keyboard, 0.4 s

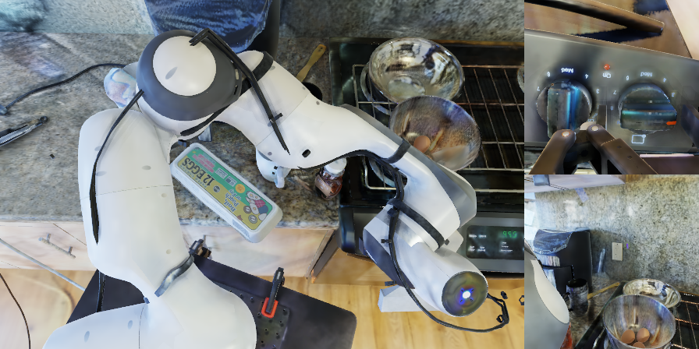R 279 812 249, 1 87 50, -100 2 -1, 71. Camera 798, 0 89 45, 100 0 0

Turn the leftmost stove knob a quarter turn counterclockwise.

> r23 s13 x1
